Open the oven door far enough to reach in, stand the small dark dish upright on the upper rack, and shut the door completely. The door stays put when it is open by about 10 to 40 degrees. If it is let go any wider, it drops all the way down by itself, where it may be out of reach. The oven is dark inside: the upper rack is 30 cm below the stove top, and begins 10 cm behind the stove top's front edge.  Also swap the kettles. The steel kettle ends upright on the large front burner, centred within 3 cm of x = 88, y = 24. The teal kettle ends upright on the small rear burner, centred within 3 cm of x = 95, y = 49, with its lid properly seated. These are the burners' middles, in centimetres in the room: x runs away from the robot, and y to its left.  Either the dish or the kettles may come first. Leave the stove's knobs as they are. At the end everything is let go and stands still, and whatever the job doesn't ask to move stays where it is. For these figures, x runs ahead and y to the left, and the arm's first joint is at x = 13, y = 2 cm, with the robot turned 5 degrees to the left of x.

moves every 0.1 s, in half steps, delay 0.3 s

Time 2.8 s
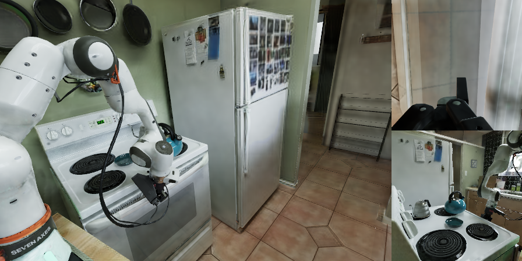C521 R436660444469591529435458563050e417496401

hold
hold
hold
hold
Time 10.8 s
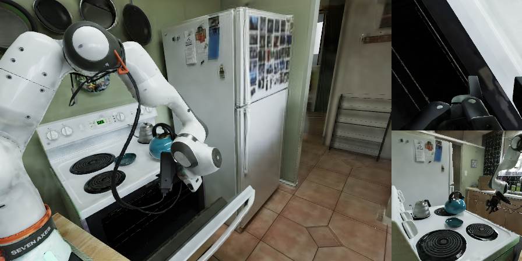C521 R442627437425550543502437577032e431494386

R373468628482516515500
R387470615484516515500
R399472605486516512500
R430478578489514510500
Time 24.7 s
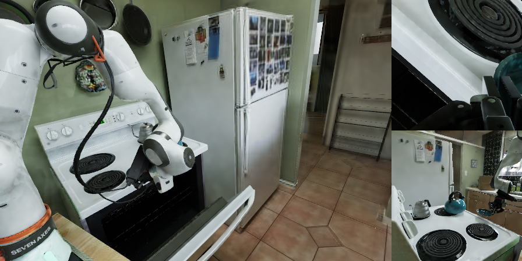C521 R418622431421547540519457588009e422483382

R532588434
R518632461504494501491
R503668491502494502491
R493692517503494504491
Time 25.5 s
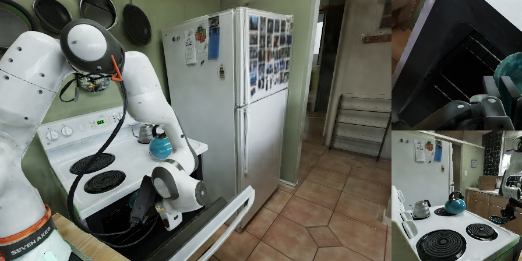C521 R426642404421547538517457589009e438497381

R445650576
R441644576
R439636575
R437632575
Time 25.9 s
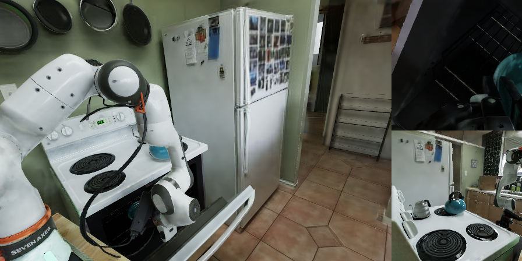C521 R417663414420546538518457589009e444516389

R436626571506500499491
R438624569
R452606552
R465588536
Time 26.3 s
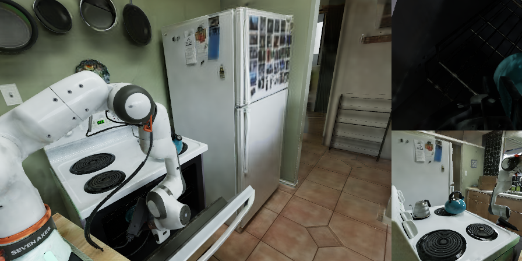C521 R406679425419545538517457588009e445530395

R485564519
R497546509
R504534501
R504528499
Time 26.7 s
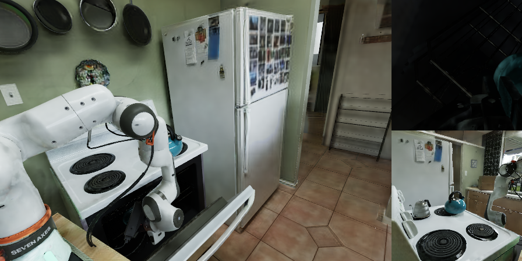C521 R398690433419544538517456588009e443541399

R501526496
R499526494
R499520492
R499514494
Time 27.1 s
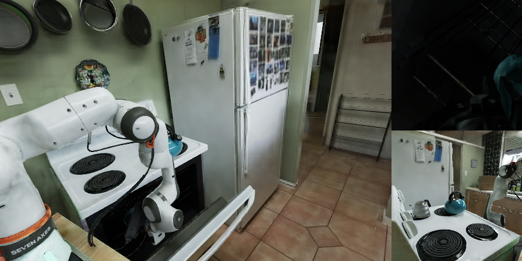C521 R398692435419544539517455588009e443544400

R500506498
hold
R500494502
R500492502
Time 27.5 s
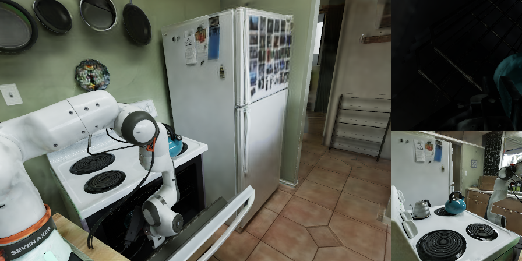C521 R398695434420545540518454587009e442547400

R500492500
R500492500
R500492500
R500492500
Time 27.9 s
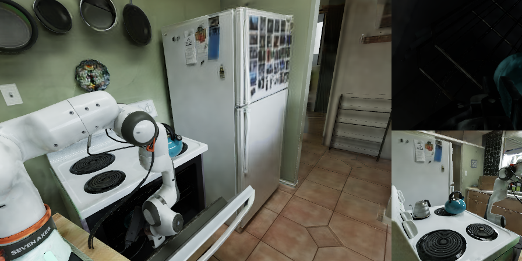C521 R398696434420545539517454587009e442547401

R500492500
R500492500
R500492498
R500494498
R498496498
R498496498
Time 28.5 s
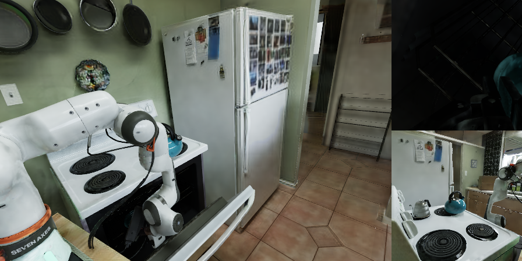C521 R398695434420545539517454587009e442547401

hold
hold
hold
hold
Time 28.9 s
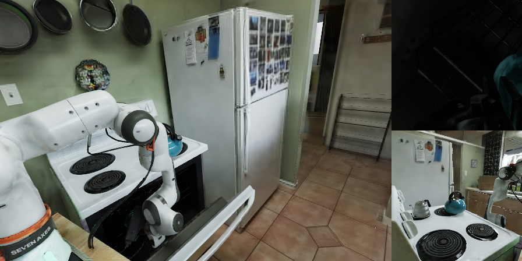C521 R398695434420545539517454587009e442547401

hold
R491508509500502502491
R481512519503502504491
R462524539505500505491
R444536554505500507491
R433548563508500509491
R430556566508500509491
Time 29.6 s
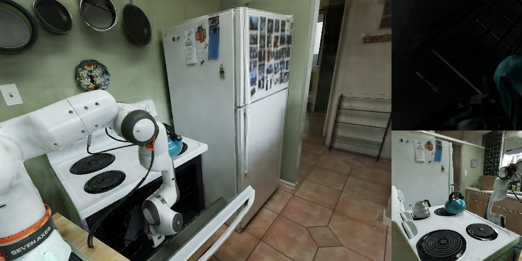C521 R397694435420544540518454587009e442547401

R435556563508500509491
R441552562505500507491
R449546559505502507491
R454542556505502505491
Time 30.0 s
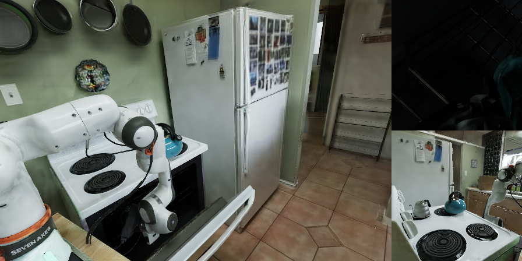C521 R388696443418539541519451585009e439552403

R467544544505502503491
R477546532
R487548520e475552506
R492548515e475550506
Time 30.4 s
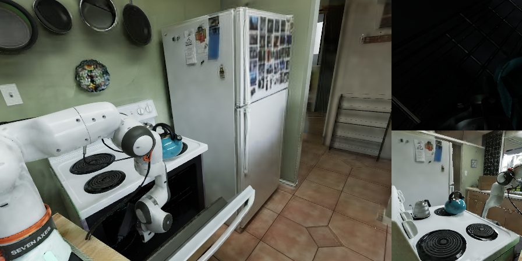C521 R380699450416535542521450584009e436558405

R493540509
R495532505
R496526503
R498522502
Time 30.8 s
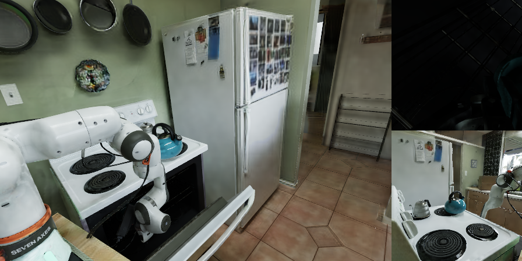C521 R378702453416534543522449583009e434562405

R500520502
R498520500
R498514500
R496510501
